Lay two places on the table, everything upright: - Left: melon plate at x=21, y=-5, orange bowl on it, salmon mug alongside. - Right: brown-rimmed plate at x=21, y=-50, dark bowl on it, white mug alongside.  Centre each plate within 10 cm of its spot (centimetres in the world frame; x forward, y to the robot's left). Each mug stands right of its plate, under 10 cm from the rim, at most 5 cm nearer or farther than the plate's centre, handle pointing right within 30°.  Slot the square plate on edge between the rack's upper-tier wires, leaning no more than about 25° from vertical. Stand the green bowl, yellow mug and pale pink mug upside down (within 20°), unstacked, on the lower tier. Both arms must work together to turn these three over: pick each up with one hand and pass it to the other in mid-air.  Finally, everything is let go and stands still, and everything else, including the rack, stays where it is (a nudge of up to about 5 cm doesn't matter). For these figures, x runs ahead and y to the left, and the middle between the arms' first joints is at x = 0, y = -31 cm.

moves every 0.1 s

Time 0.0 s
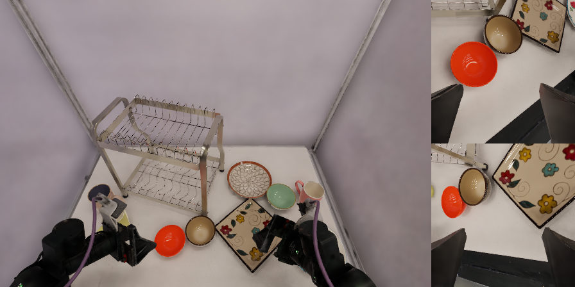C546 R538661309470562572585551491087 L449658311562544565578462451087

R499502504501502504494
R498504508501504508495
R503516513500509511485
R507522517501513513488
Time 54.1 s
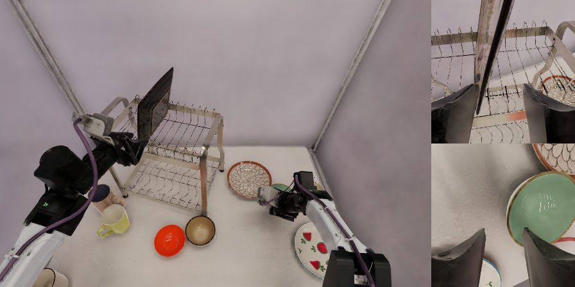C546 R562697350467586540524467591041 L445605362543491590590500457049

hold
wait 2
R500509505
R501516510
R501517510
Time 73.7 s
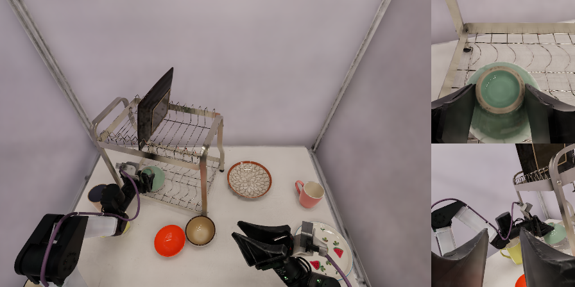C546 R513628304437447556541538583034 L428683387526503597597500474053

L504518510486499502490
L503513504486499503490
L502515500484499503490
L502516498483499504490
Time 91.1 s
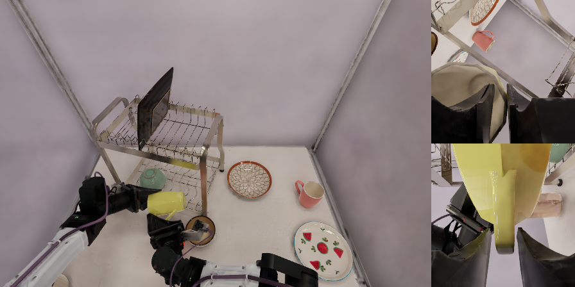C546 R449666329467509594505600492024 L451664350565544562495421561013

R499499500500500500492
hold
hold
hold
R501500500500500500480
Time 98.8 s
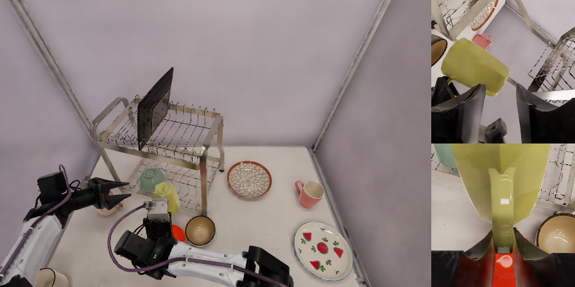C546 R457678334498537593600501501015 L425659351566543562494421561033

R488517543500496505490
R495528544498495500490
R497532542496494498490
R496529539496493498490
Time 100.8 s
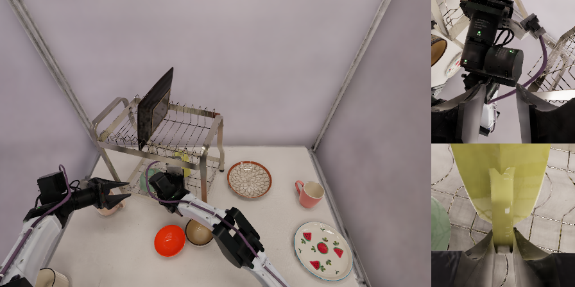C546 R461699389506539592600496495015 L424659351566543562494421561033

R488513503499492503490
R489512502499492502490
R490512502498492502490
R491512501498492502490
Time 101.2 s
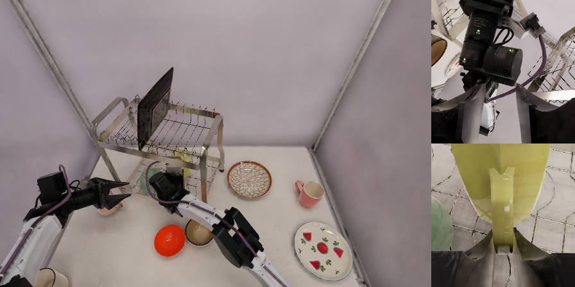C546 R460700390505538592600497496015 L424659351566543562494421561033

R491511501498493502490
R491512501498493502490
R491512501498493502490
R491511500498493502490
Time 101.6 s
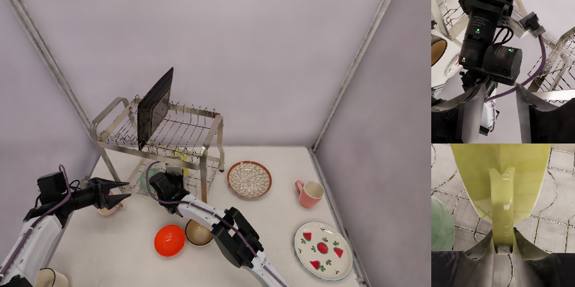C546 R459700390504537593600498497015 L424659351566543562494421561033

R493510499497494501490
R495510498497495500490
R496509497497496499490
R497508496497497499490
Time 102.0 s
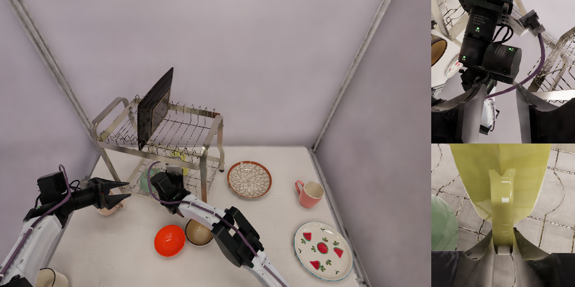C546 R458700391500537593600500500015 L424659351566543562494421561033

R499508496497498498490
R499507496497498498490
R499507496497498498490
R499507496497498498490
R500507496497498498490
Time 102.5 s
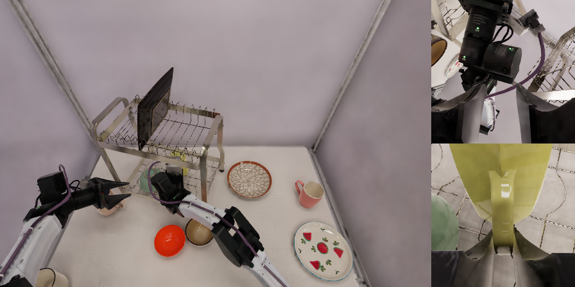C546 R458701391499537593600501500015 L424659351566543562494421561033

R500506496498499498490
R501505497
R502503498
R503503499
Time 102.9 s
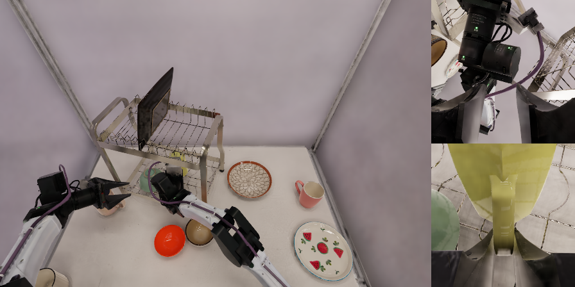C546 R457702391498539592600500502015 L424659351566543562494421561033

R503502499
R503502499
R503502499
R504502500
R503502500
R503502499
R502502499
R502502499
R503502499
R502502499499500499514
R501501500499500499510
R501501499499500500533
R498498501501500502523
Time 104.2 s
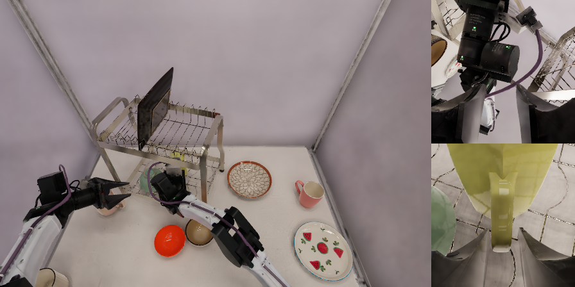C546 R459703390500540592600497502038 L424659351566543562494421561033

R497497501501500502518
R495496502502499504500
R494495502502499504500
R494495503502499504500
R494495502502499504500
R497488495502501504500
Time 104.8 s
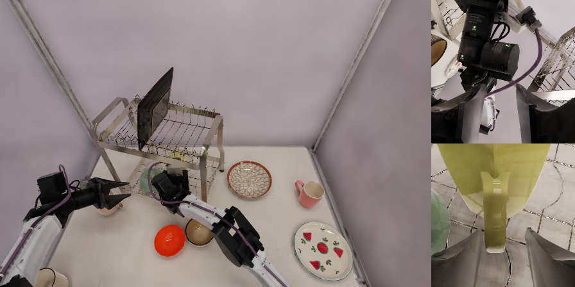C546 R460703390501541591600496501047 L424659351566543562494421561033

R499481487503502504500
R502476474503504503505 L500497502503500501500
R503470462503504502505 L500494504506501502500
R503470441501504500500 L502490504513503504500
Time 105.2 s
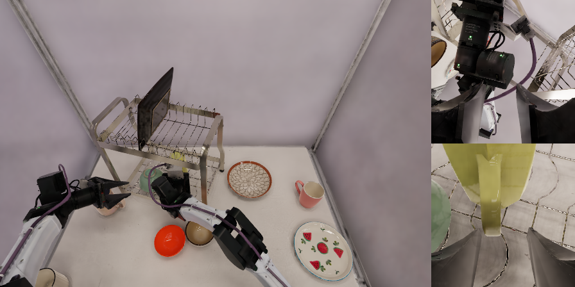C546 R460702386500540592600498501051 L424659351565542563495420560034

R507472427500505497500 L504486503519506505500
R506460424502505500500 L509481501528509508500
R497453415502500503500 L515478496535512511500
R504446412502498503500 L524482488538515512500
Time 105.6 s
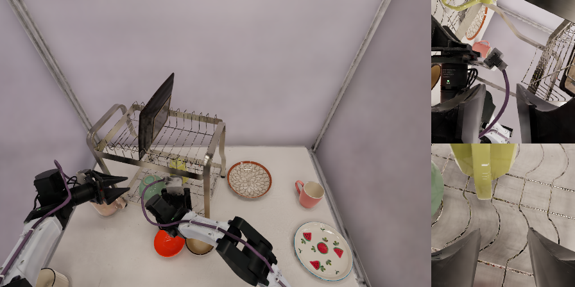C546 R464700363504543590600493499052 L424654354564533569503409541034

R514442416501496505500 L531484481540517513500
R532440432500497508500 L539489477541518513500
R547442450499500509500 L542493476541517513500
R552438469499500515500 L546497476542516512500
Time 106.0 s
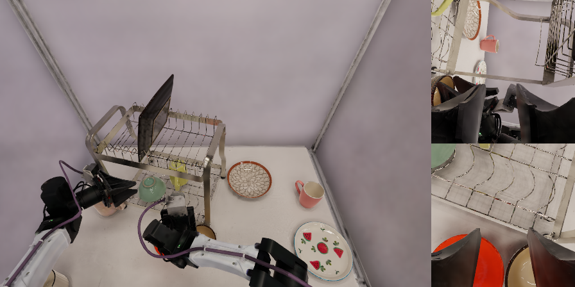C546 R471688338495547588600495508052 L434653350571518568517402508034

R548433478500498520500 L548498476544515511500
R549432487501494524500 L552500475546515510500
R551434495501493525500 L554502474547514510500
R553428511506494529500 L555505475547513509500
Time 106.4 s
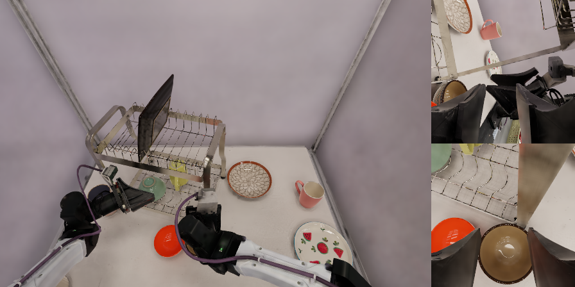C546 R487675333484549586599511512052 L448655343581503559523406474034

R549418523511496532500 L554511477545512508500
R544418542516501532500 L553518479541511507500
R540420556518506529500 L553522479538510507500
R529437560515508523500 L553525479536510508500
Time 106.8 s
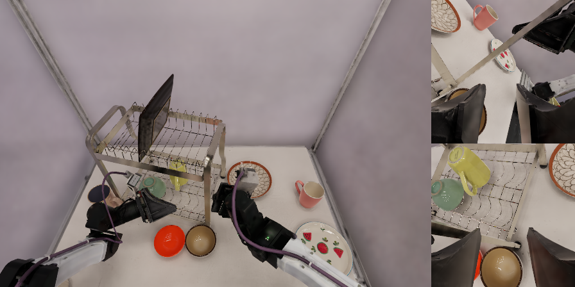C546 R507657345477538590592538508052 L468662336591492540522426437034

R522447561513510519500 L552527479535511508500
R509452548512507515500 L551530480535511509500
R504452538512506514500 L551533481534511510500
R501454524512504512500 L552530481535512510500
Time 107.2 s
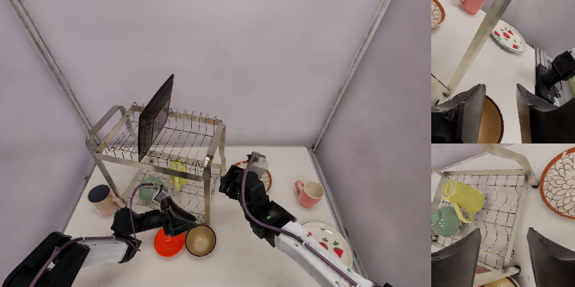C546 R512655358481536591590544501052 L485674329597494523516446417034

R500454516512503510500 L553526483537513509500
R499456511511503509500 L553526484538513509496
R499457510511503508500 L552530484536514510500
R500458510511503508500 L551534482535514511500
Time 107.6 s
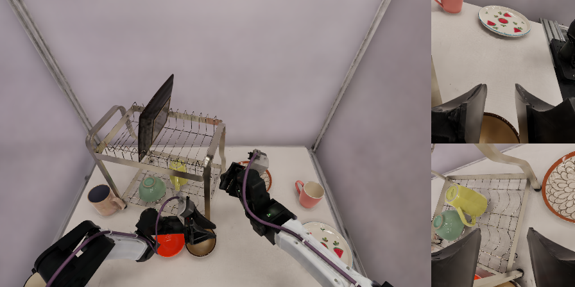C546 R512654359481535592589546501052 L502681323600498504503478402031

R500460510511503508500 L551537481534515513500
R501465508510503507500 L549540481534515513500
R502475506507502505500 L548541480534516514500
R503487503504502502500 L546542480535516514500
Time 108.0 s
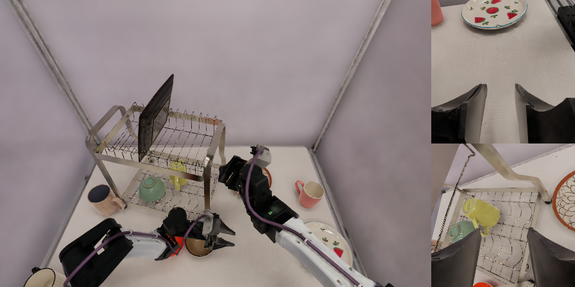C546 R511646362479527594586551504052 L516688319599507490489507401030

R504494501 L545543479535517514500
R503498499 L543542478535518514500
R502499499 L542542478536518515500
R502500498 L541541477536519514500
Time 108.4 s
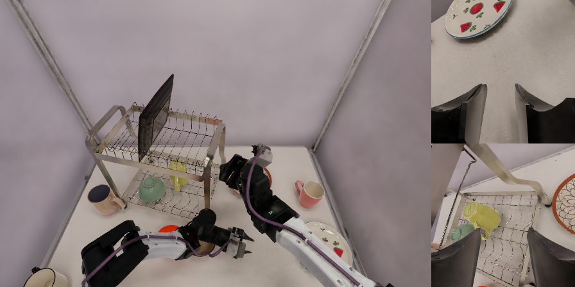C546 R512645362481525595586552504052 L534696313594524477468541414030

R501499498 L540540477536520514500
R501500498 L539539478536521513500
L538538481536522513500
L539531487536521509500
